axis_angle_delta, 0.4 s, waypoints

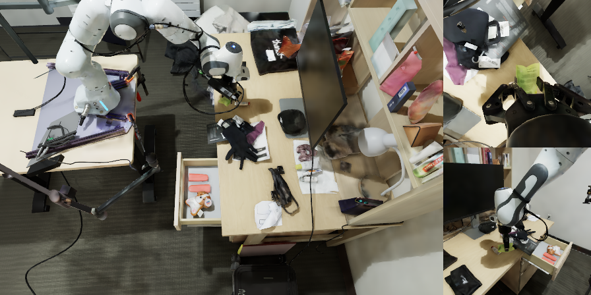R 612 -35 73, -5 -3 -100, -70 71 1, 54. Camera 475 -904 1275, 6 44 -90, 99 -10 1

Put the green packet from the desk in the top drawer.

position: -8.4 -13.8 3.2; rotation: -0.01 0.19 -0.98 18.1; gripper: 1.4
